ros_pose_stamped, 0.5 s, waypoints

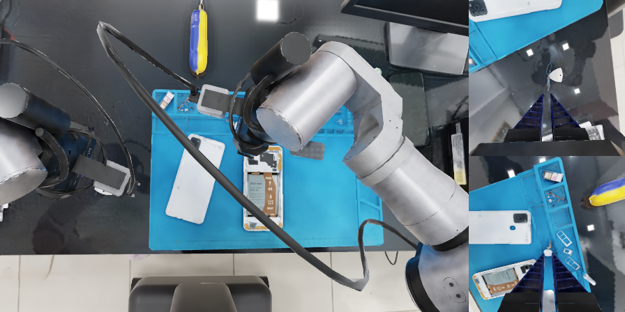R 427 -74 29, 5 23 -97, 97 -24 -1, 16. L 345 201 31, -5 -12 -99, -93 36 0, 15. Camera 301 11 693, 10 -11 -99, 1 -99 11
right_pose: {position: {x: 0.4268, y: -0.0737, z: 0.0293}, orientation: {x: -0.783, y: -0.610, z: -0.093, w: 0.077}}
right_gripper: {position: 0.0163}
left_pose: {position: {x: 0.3446, y: 0.2011, z: 0.0313}, orientation: {x: 0.562, y: -0.824, z: 0.036, w: 0.054}}
left_gripper: {position: 0.0154}

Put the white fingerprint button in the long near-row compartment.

right_pose: {position: {x: 0.4290, y: -0.0657, z: 0.0266}, orientation: {x: -0.778, y: -0.617, z: -0.097, w: 0.075}}
right_gripper: {position: 0.0127}
left_pose: {position: {x: 0.3420, y: 0.2041, z: 0.0290}, orientation: {x: 0.552, y: -0.832, z: 0.034, w: 0.052}}
left_gripper: {position: 0.0156}
